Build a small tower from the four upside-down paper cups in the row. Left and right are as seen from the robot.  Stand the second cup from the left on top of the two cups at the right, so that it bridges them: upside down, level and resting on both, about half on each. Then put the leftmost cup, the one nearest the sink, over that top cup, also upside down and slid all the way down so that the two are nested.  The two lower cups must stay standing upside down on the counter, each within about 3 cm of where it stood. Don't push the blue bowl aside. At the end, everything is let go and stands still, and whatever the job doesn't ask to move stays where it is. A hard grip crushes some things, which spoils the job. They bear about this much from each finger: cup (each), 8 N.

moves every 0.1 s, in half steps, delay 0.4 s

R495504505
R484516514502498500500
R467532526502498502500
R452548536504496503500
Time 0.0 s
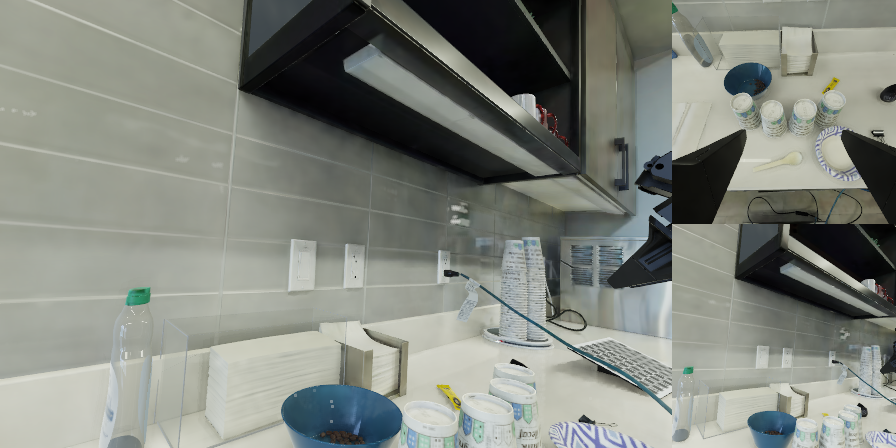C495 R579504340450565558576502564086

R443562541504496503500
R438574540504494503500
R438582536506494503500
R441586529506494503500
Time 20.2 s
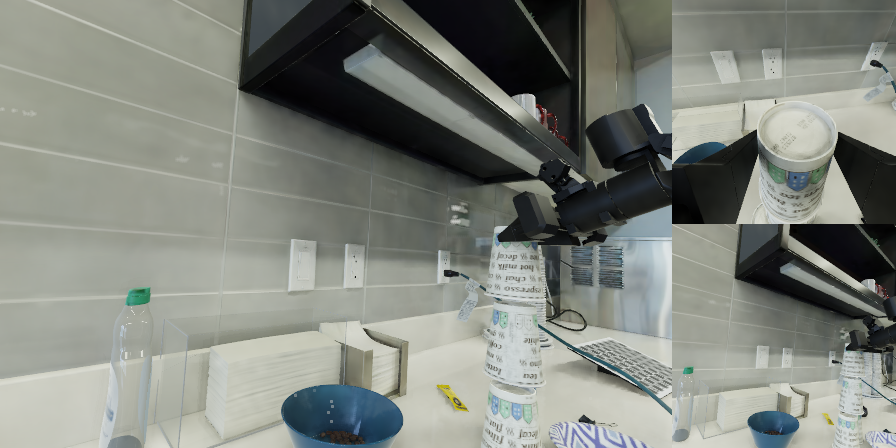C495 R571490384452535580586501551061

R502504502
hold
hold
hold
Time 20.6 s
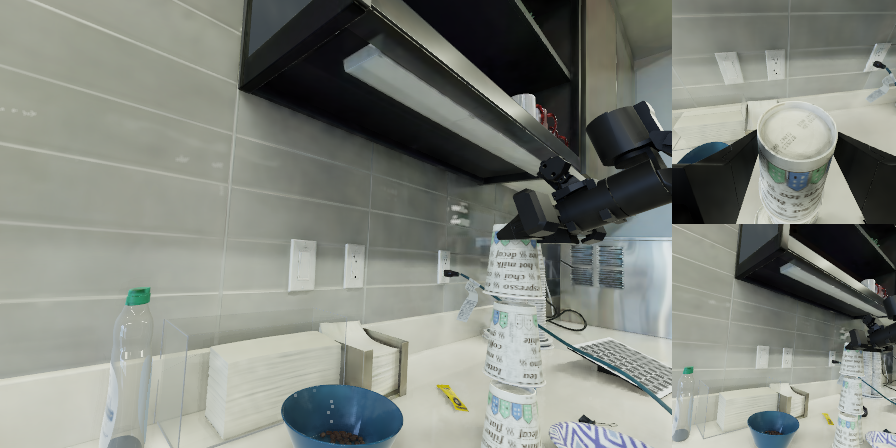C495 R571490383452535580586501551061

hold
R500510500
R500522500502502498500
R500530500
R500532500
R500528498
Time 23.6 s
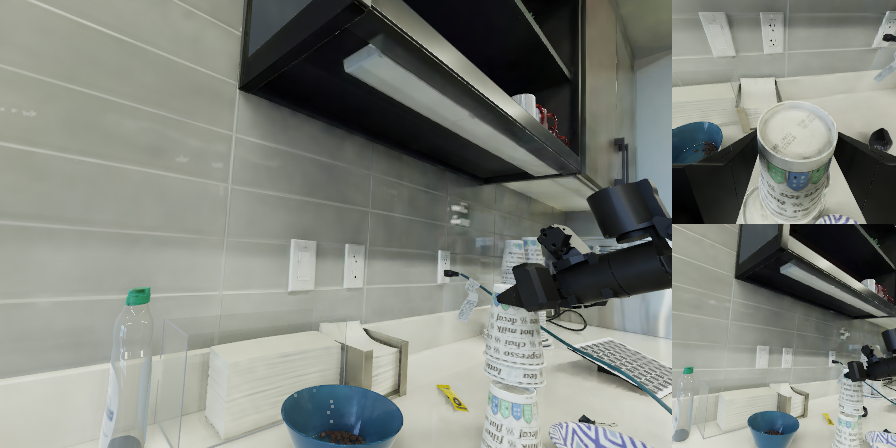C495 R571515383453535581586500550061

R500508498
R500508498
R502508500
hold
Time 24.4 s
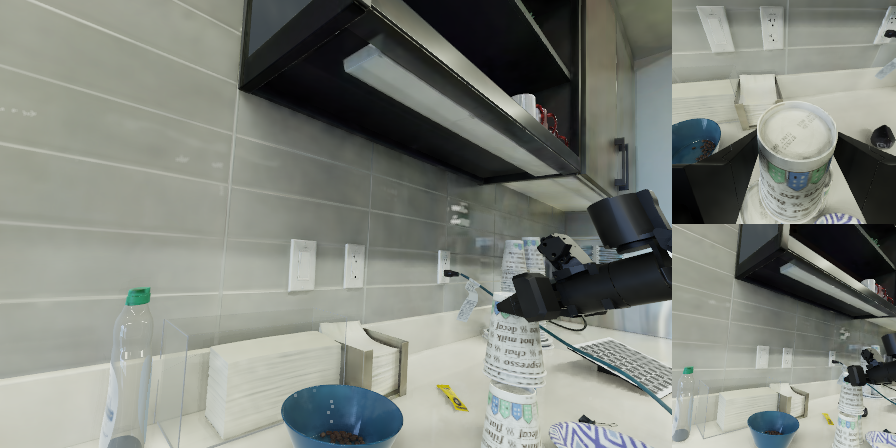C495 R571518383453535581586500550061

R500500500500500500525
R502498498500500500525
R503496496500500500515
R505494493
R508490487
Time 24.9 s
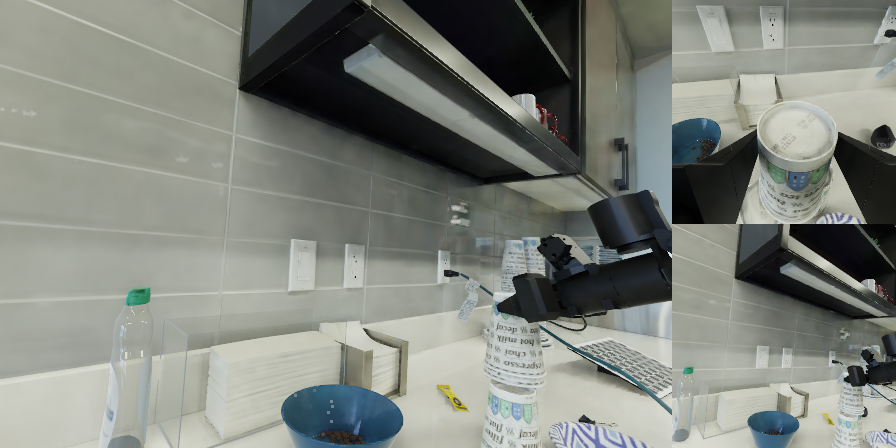C495 R571518383453535581586500550080

R510484481
R511484478
R511484478
R511484478
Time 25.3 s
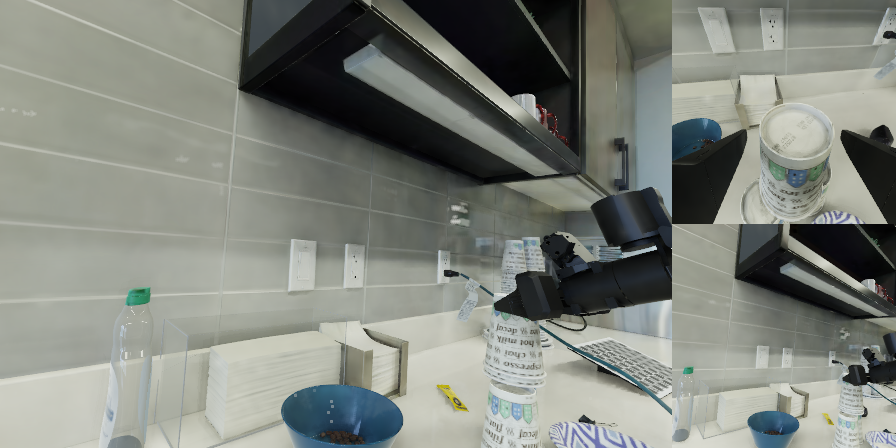C495 R572517381453535581586500550086

R514482480
R512486482
R510488481
R512486480
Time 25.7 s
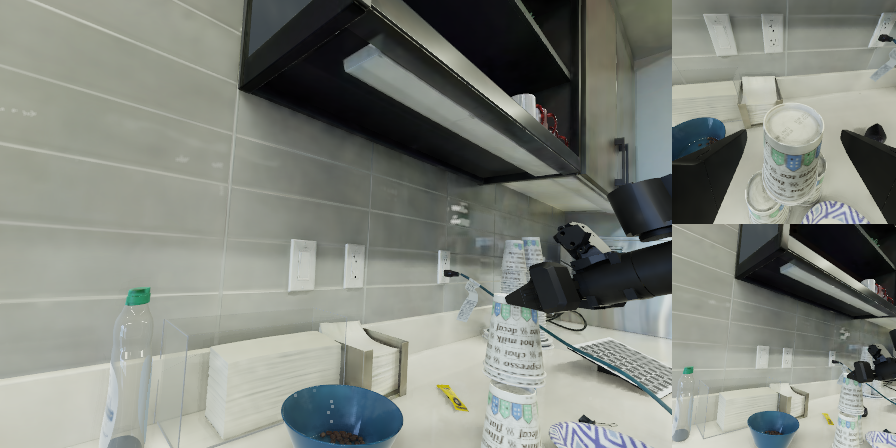C495 R575513377453535581586500550086

R511484478
R512482480
R513482478
R513482478
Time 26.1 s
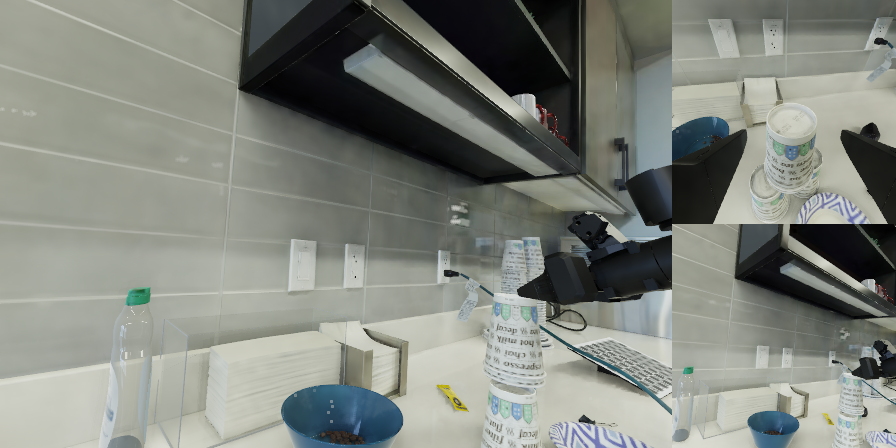C495 R578509373453535581586500550086

R510486483
R505492491
hold
hold
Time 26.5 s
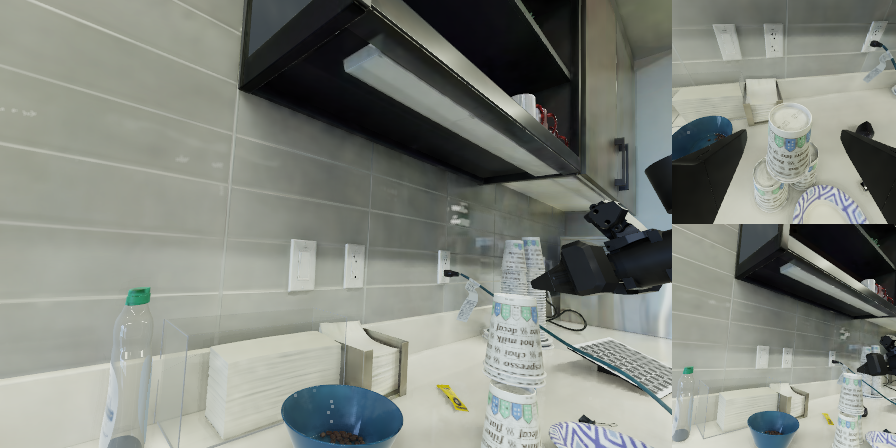C495 R580506369453535581586500550086

hold
hold
hold
hold
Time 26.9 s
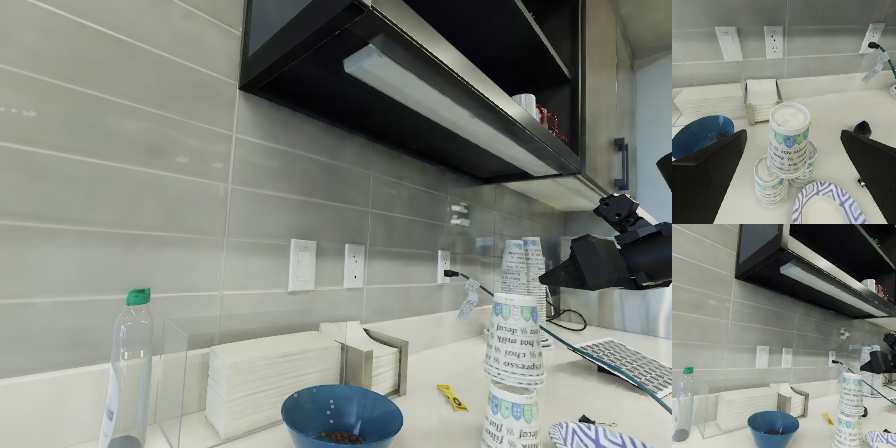C495 R580505368453535581586500550086

hold
hold
hold
hold
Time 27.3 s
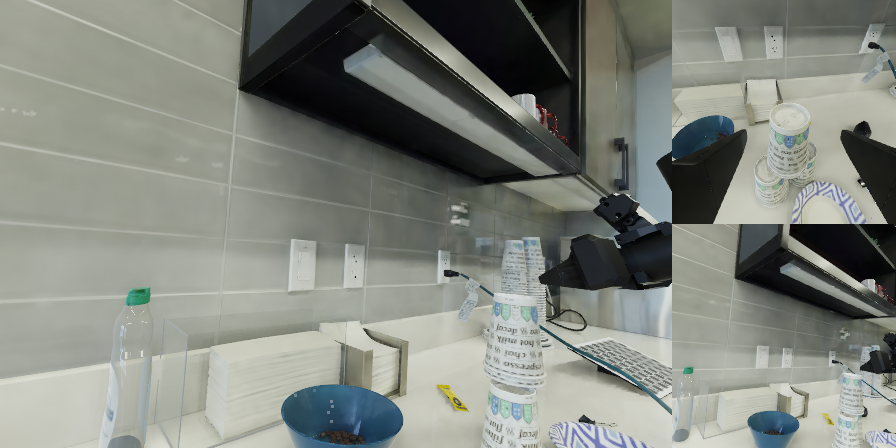C495 R580505368453535581586500550086

hold
hold
hold
hold
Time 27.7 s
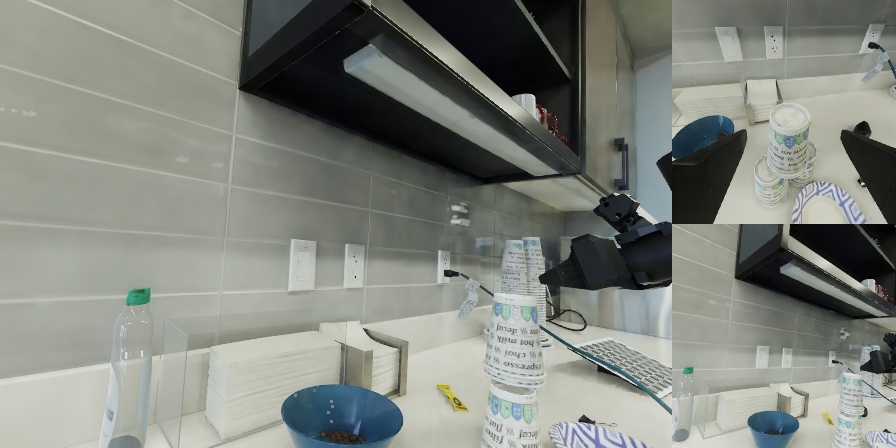C495 R580505368453535581586500550086

done
